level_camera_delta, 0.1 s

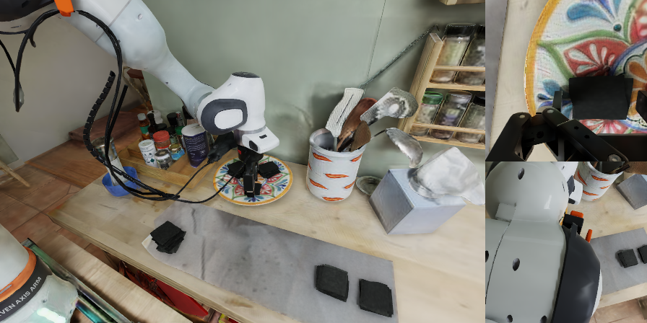R -7 504 557, -1 100 -6, 17 6 98, 76. Camera 524, -4 58 81, 100 7 0

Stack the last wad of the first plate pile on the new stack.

R500500500500500500495
